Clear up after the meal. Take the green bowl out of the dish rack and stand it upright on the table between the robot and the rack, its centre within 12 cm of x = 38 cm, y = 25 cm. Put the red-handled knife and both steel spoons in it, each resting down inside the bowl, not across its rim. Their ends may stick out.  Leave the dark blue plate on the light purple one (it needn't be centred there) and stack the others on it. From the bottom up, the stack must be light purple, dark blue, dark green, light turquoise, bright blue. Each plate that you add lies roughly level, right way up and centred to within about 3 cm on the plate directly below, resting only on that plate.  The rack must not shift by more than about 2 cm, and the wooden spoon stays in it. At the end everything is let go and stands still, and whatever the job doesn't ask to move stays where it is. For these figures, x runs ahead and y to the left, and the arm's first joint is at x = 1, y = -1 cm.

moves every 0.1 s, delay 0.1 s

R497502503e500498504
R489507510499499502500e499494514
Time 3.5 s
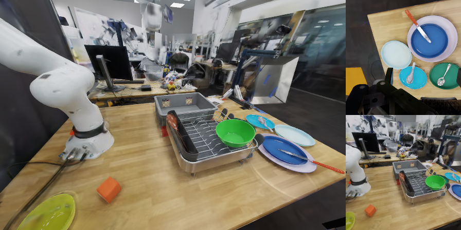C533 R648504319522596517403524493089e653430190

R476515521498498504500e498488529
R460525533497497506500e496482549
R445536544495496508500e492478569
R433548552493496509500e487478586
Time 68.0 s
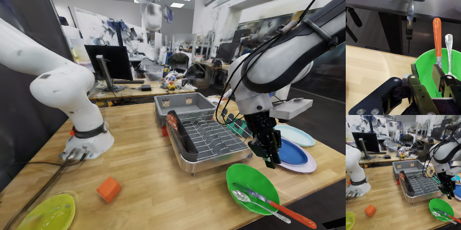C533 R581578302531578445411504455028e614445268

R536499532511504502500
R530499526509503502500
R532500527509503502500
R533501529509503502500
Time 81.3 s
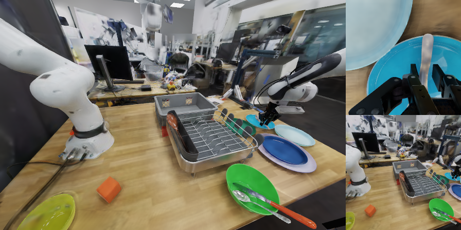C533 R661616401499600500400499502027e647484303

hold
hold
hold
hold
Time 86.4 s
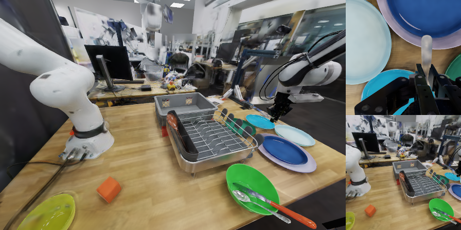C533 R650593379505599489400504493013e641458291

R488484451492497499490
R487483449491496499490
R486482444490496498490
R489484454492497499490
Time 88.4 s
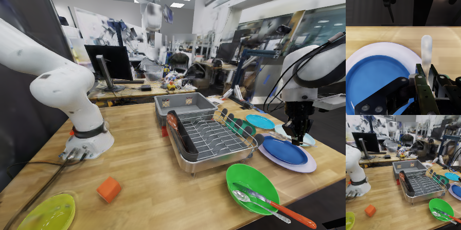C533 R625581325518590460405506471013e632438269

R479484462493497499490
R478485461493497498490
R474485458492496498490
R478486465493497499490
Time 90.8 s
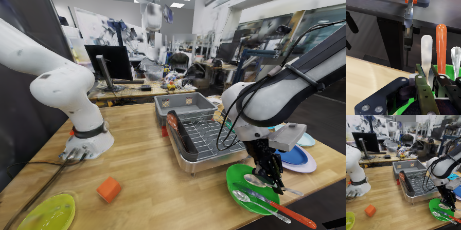C533 R583593289539570441415503447013e610453274

R492504496495501501490
R492504496496501501490
R492505496496501501490
R493506496496501501490
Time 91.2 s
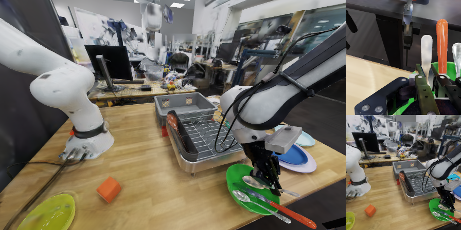C533 R583595289539570440415502447013e609455275

R493505496496501501490
R492503496497501501490
R492501497497501502490
R492499497497501502490
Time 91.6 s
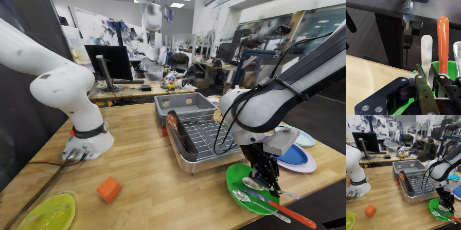C533 R583597289540569439415502447013e608457276

R492498497497501502490
R493499497497501502490
R494499497497501502490
R496499497497500501490
R498498498
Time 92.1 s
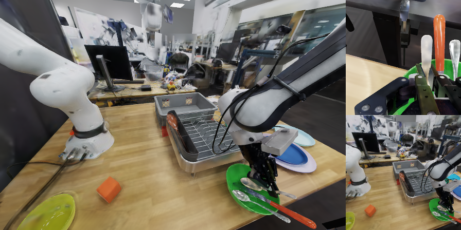C533 R581597288538569439415501448013e608457276

R500498498
R500498499
hold
hold
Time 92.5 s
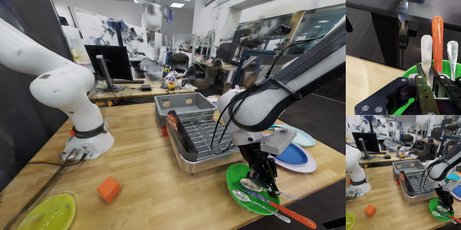C533 R580597288538568438415500447013e608458277

hold
hold
R501500500500500500514
R501500500500500500509
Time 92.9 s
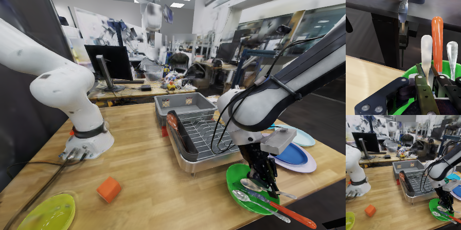C533 R580597288539568437415500447013e608458277

R501500500500500500509
R501500500500500500507
hold
hold
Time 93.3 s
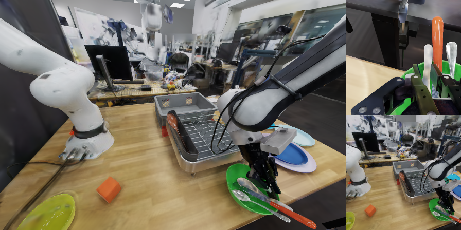C533 R581597288539568437415500447022e608458277

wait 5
R498488505501501501500
R495476509502502501500
R499465518505505503500
R503457524507508505500
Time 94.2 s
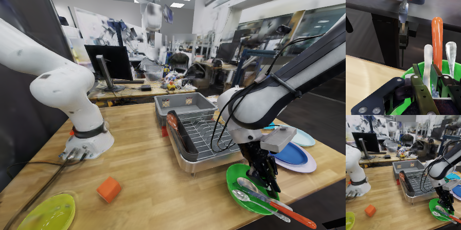C533 R580595289538568437415500448022e609456277

R514460529509511506500
R526465530510513506500
R533473529511513507500
R535483529512513508500
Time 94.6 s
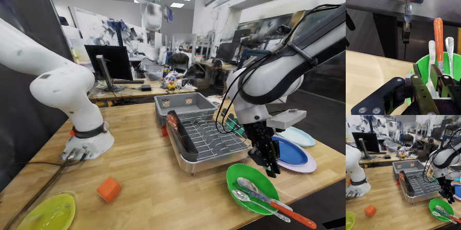C533 R583585299528574439410499457022e616449274

R535489529512512508500
R534493529512512508500
R525495521510509506500
R524497522510509506500
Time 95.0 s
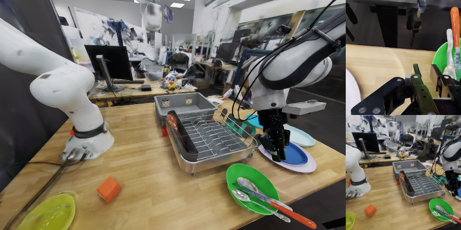C533 R594582309516581443405496468022e624443272

R524499525511509506500
R527501530512510507500
R523500524510508506500
R524501526510509506500
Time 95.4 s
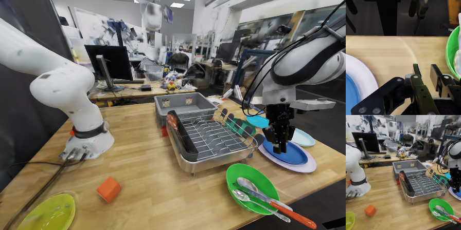C533 R601582318507586449403493476022e628441272

R524502528511509506500
R526504533512510507500
R521502526510508506500
R522503527510508506500
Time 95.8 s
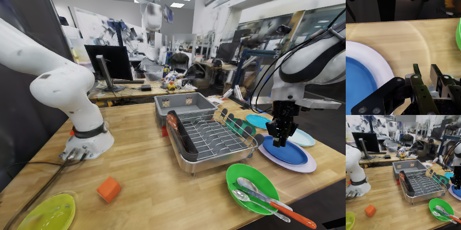C533 R608584327497590456402489485022e632441273

R522505531510509506500
R524507535511510506500
R520507529509508504500
R520511531509508504500
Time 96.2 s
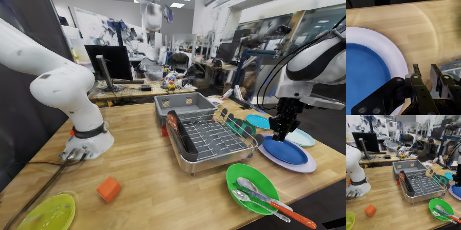C533 R615584335488592463402484493022e636441274

R519514535510509505500
R521516542511510505500
R518514535509508504500
R519514538508508504500
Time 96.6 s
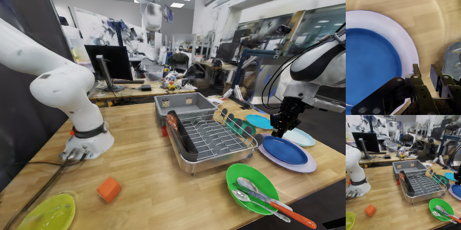C533 R621587344480594472402479501022e640443277

R518515542509508504500
R519517548510509505500
R515515539509507504500
R515516540509508504500
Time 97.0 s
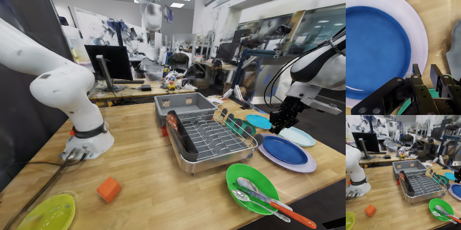C533 R627590354473594481404474508022e643446281

R515517543509508504500
R516517548510510505500
R514515540508507503500
R515516541508508503500
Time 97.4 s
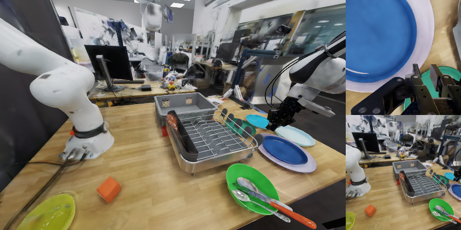C533 R631593364467594490406468514022e646450285

R514516542509508503500
R513515542509508503500
R513514538508507503500
R510512531507505502500
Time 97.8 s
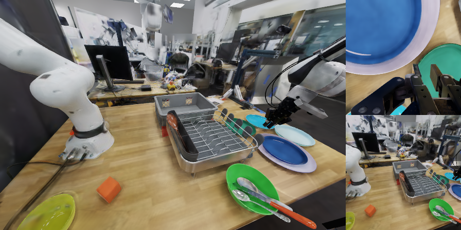C533 R635597373462593498409463519022e650455289

R509510527506504501500
R507509524505504501500
R506508521505504500500
R506508519505503500500
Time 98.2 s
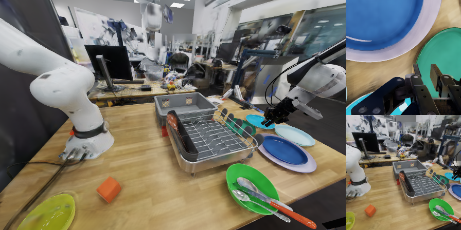C533 R638598379460592503411460521022e652459292

R506507518505503500500
R506507517504503500500
R507507517504503500500
R506507515504502499500
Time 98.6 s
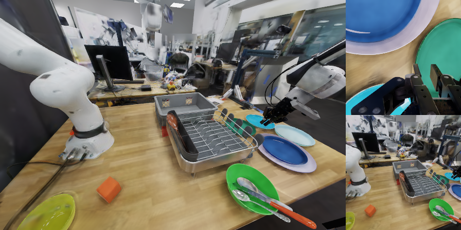C533 R639599383459591506412458523022e653461293

R505506512504502499500
R504506510503501499500
R503505508503501499500
R503504507503501499500
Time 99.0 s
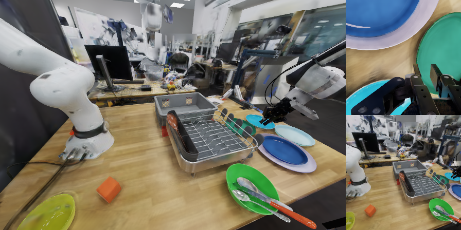C533 R639600385458590507413457523022e654462294

R503504506503501498500
R503504506503501498500
R502504504
R501503502
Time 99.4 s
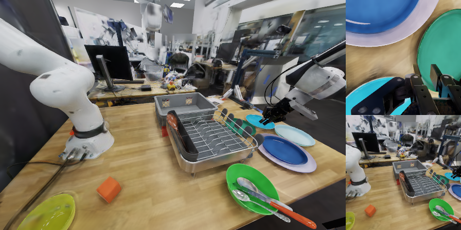C533 R640600386459591509412458523022e654462294

R501502501
hold
hold
hold
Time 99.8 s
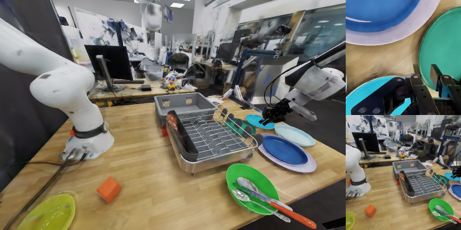C533 R640601386459591510412458523022e654463294

hold
R494509501
R491517502
R488523502
R491520502
R493518503
R494515504
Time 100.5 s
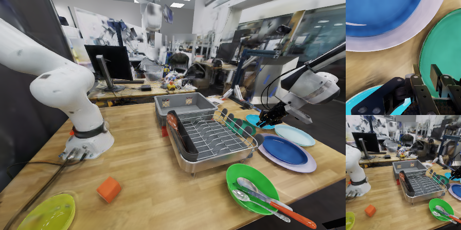C533 R637606386459591510412458523022e654466296

R494513505
R494512504
R495511504
R496508503
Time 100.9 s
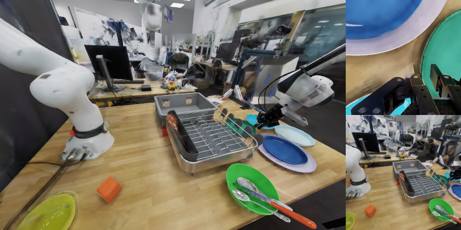C533 R636610387459591510412458523022e653469297

R496508503
R496508503
R496509503
R497507502
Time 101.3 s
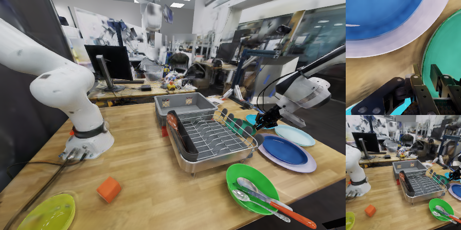C533 R635612387459591510412458523022e653471298

R498505502
R499503502
R499501502
R499501502
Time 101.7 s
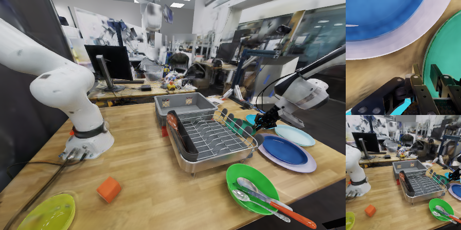C533 R635613387459591510412458523022e653472299

hold
hold
hold
hold
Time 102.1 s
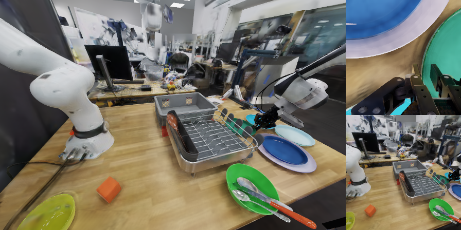C533 R634613388459591510412458523022e653472299

hold
hold
hold
hold
hold
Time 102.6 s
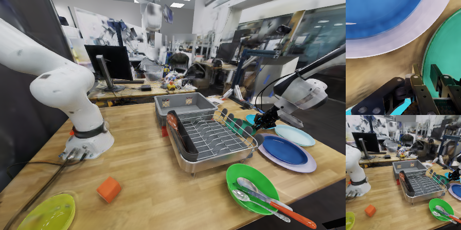C533 R634614388459591510412458523022e653472299

hold
hold
R500500499499500500479
R500500499499500500479
R500499499499500500482
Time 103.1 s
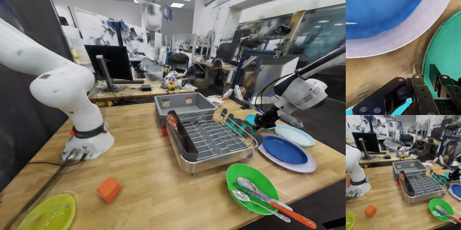C533 R634614388460591510412458523014e652472299

R499499499499500501491
hold
hold
hold
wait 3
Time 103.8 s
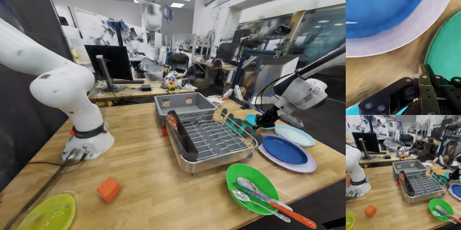C533 R634614388460591510412458523003e652472299

hold
R499491499
R500482499
R502468498
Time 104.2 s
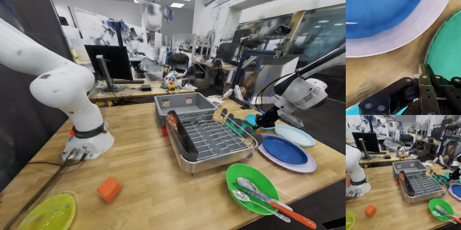C533 R634613388459591510412458523003e652472299

R505455497
R507452495
R510455491
R509469488
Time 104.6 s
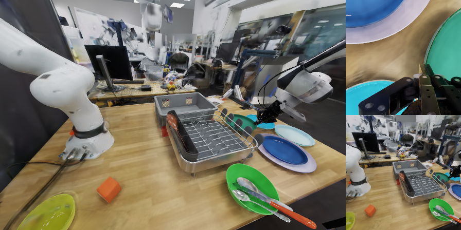C533 R635604390457590510413456523002e652468297

R508481487
R506491487
R505495488
R505495489
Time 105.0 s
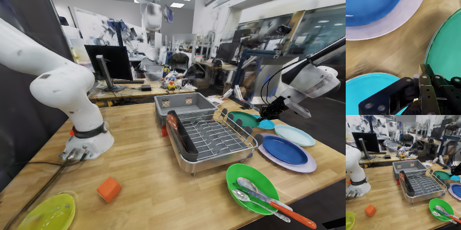C533 R635599389457590510413456523002e653464295

R505494491
R505493493
R504493496
R502496498
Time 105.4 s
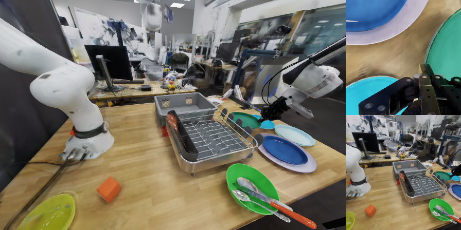C533 R636599387458590509413457523002e653462294

hold
hold
R500503502
R500503503
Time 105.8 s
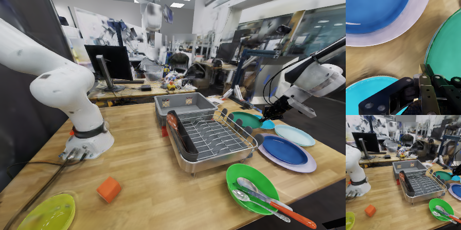C533 R637597386459591509412458523002e653461293

R500502503
R499502503
R499502503
R499502502
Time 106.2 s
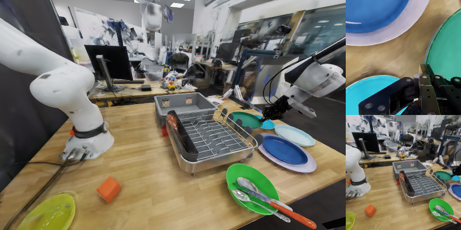C533 R637597386459591509412458523002e653461293

R499502502
R500502502
R500502501
R512500493
R525498485500498501498
R524498485
R530493479501497501498
R532489474501496502498
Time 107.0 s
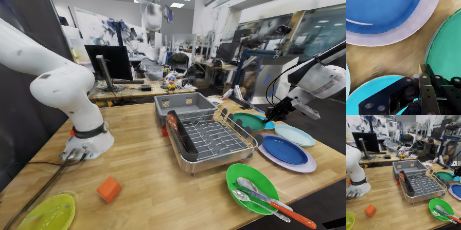C533 R642599385459591510412458524002e655460293

R534484469501495502498
R525484474501495503498
R525483471500495503498
R526483468500494504498
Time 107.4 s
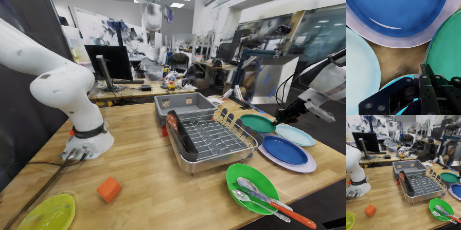C533 R653598379460591510412458522002e660458290

R530483464500494504498
R524485470500494504498
R525486467500494504498
R524488464500494504498
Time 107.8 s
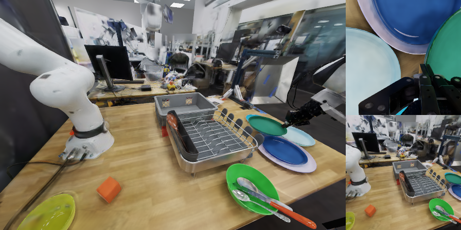C533 R662597372458590509412457520002e664455287

R527490460500494503498
R520490467500495503498
R518493464500495503498
R515497460500494504498
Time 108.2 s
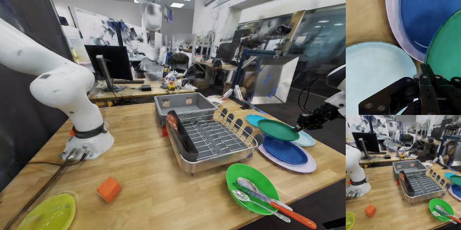C533 R671598364457590508412456518002e668453285

R513499459500494504498
R507504459500495504498
R501506462501495504498
R497505469501496504498
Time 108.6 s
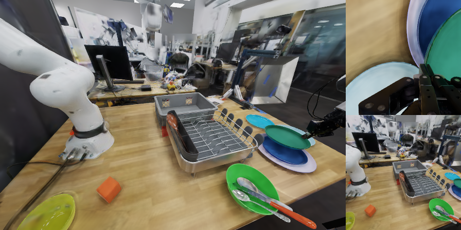C533 R675601353456589505412455515002e671452283

R491504478502497503498
R488503486503498503498
R486503492503498502498
R487503495503499502498
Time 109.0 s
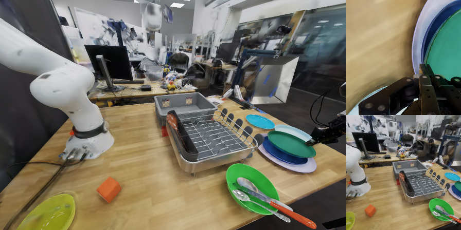C533 R673605346454589502412454513002e672452283

R490502497503499502498
R492503498503500501498
R493503499503500501498
R493504499503500501498
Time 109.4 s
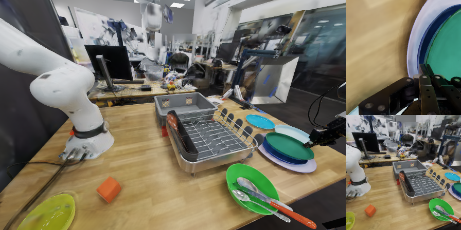C533 R670606345453588502412453512002e671452283

R492505500503500501498
R494504500503500501498
R496502501
R498500501
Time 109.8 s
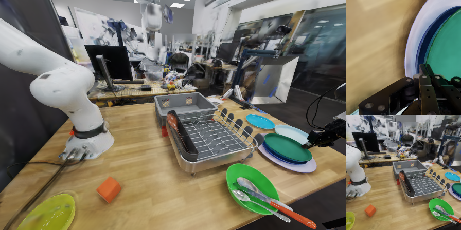C533 R669608344453588502412453512002e671453283

R499499502
R499499502
R499499502
R499499501
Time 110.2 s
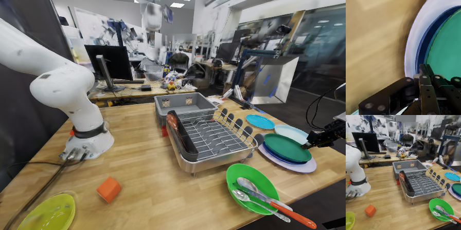C533 R668608344453588503413453512002e671453283

hold
hold
hold
hold
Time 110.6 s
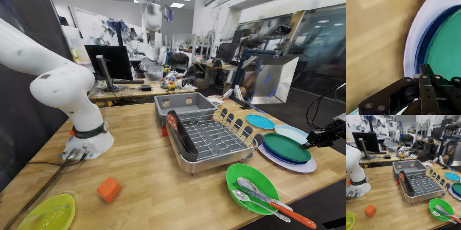C533 R668608344452588505413452511002e671453283

hold
R500499500500500500518
R500499500500500500518
R500499500500500500516
